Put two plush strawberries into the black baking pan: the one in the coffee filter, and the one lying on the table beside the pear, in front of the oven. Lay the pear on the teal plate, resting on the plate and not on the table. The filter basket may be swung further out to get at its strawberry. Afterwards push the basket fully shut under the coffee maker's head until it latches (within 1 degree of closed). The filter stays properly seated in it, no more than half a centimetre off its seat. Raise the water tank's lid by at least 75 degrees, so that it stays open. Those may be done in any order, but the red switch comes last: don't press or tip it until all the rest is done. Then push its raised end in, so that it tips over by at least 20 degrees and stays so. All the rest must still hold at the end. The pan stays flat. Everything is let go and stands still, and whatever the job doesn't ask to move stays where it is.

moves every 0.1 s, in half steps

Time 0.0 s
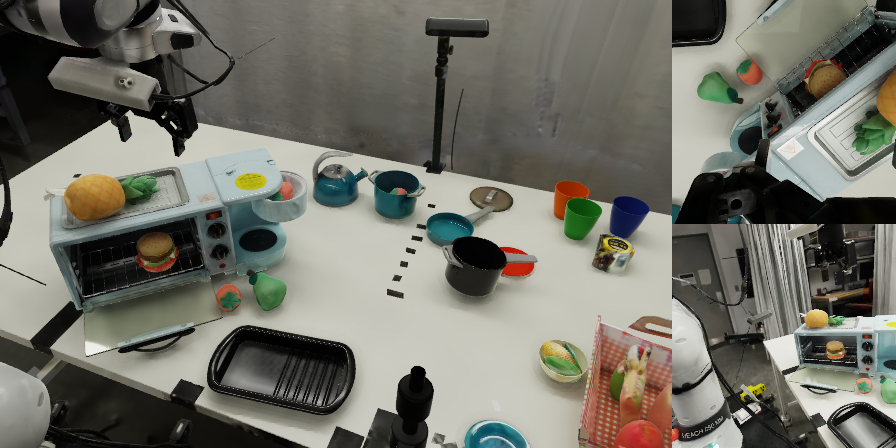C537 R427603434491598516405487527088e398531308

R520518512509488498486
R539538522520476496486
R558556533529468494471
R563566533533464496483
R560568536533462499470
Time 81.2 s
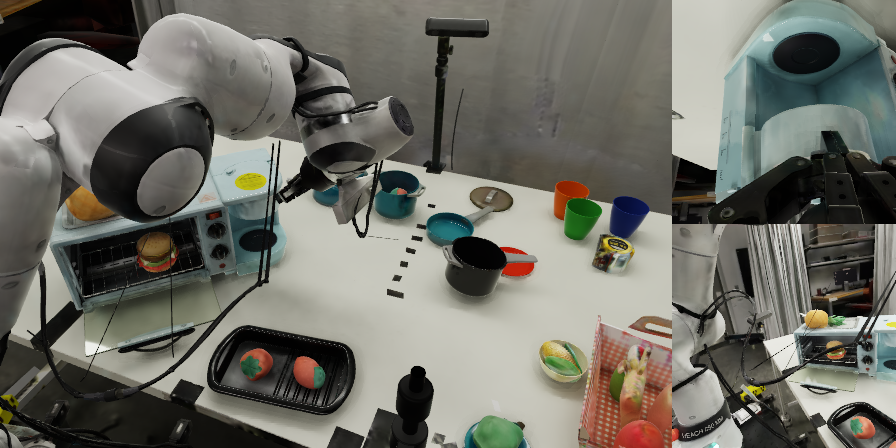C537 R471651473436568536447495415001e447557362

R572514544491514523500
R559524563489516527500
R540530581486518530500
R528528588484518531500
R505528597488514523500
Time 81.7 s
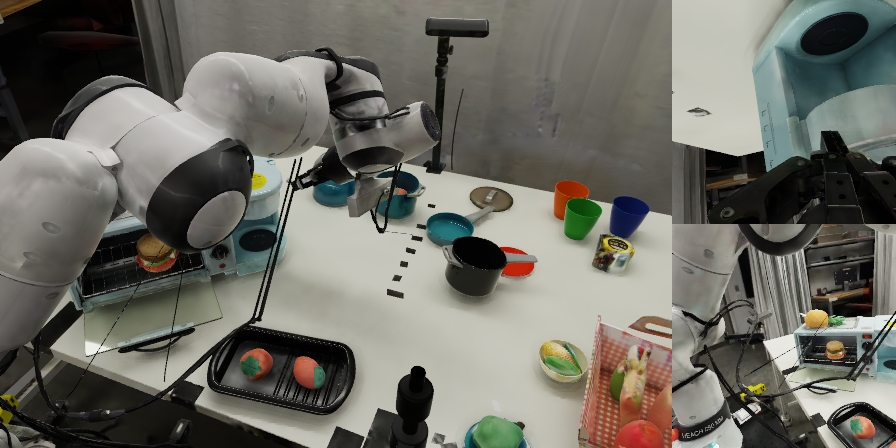C537 R478650483431560539440482422001e454569368

R486528600490510516500
R470526599490508513500
R477522573492506509500
R471522560492504506500
R467522551495504504500
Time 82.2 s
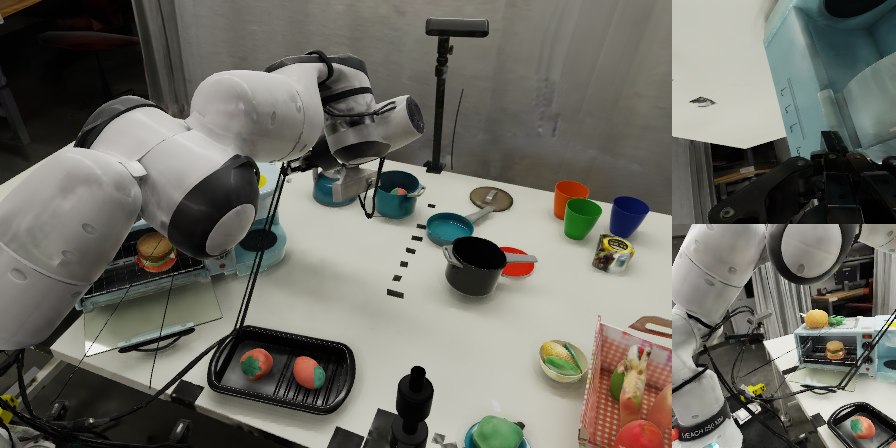C537 R470650497428557539440477424001e453578375

R469522538495504504500
R470524527494504502500
R479524512494504502500
R478522502493502504500
R480514498493502504500
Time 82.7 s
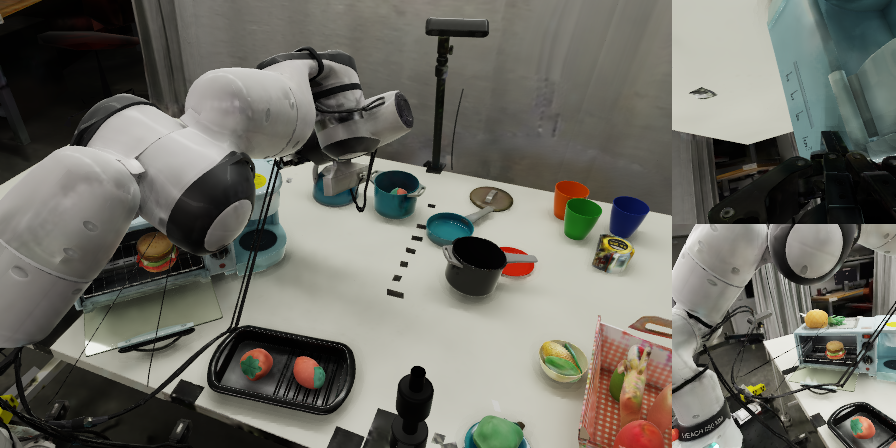C537 R467649501429557541439478424001e452577377

R481504495493502504500
R481494495493502504500
R482486494491502502500
R479480497490500503500
R478480502490500503500
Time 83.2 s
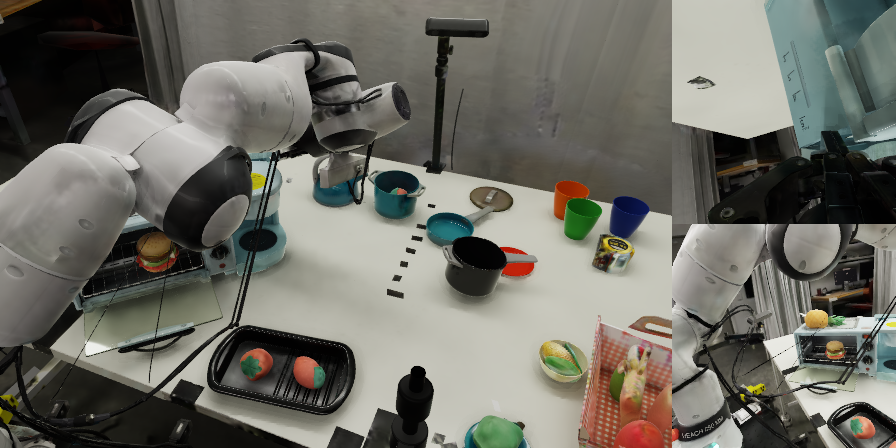C537 R465644502429556542439478424001e451576376

R476484509491500502500
R476490517491500502500
R474494522491500502500
R472496526491500502500
R470500530491500502500
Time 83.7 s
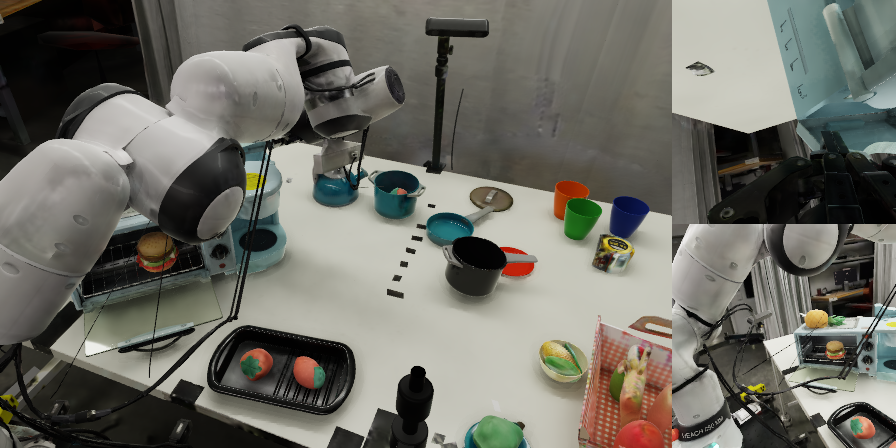C537 R463639505429557542438478425001e449574377

R470504530491498502500
R470508527491498505500
R477516519491496505500
R492522519491500502500
R504526520493500501500
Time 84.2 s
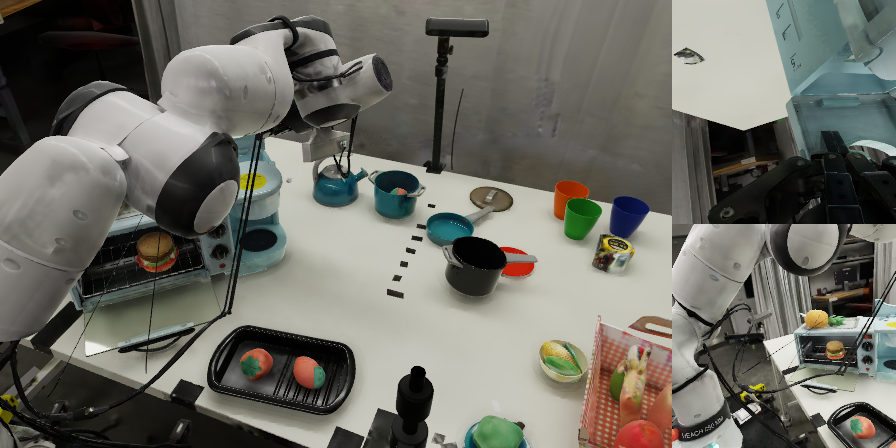C537 R457635509428557541439477424001e447575379

R508530522493502501500
R509532524493502501500
R508534522493500501500
R510536518493500501500
R511536514493500501500
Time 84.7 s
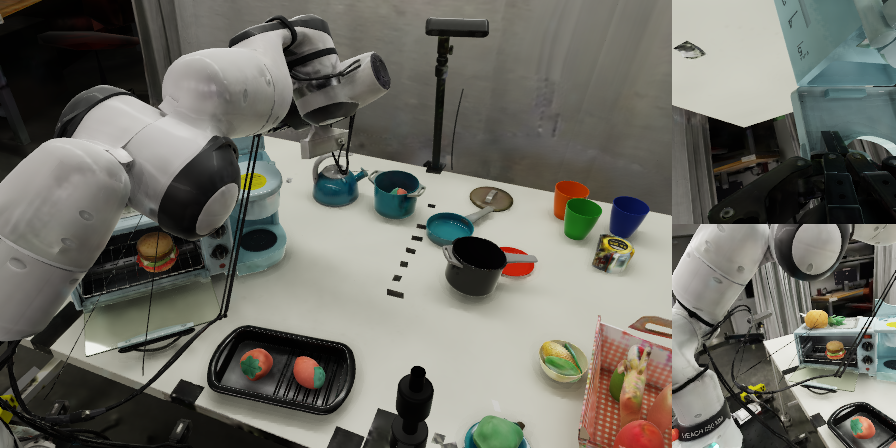C537 R456635512428556541439477424001e447576381

R512536508492500499500
R512534505492500499500
R512534505492502499500
R512534505492502499500
R514530507493500498500
